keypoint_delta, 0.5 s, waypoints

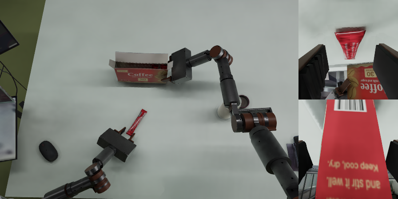R 72 1107 566, -71 71 3, -2 3 -100, 71. L -101 1157 280, 39 67 63, -84 -2 54, 44. Camera 1191, 0 93 36, 100 0 0

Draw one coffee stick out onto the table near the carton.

R523482500500501503501500494 L494473492497501501504500496
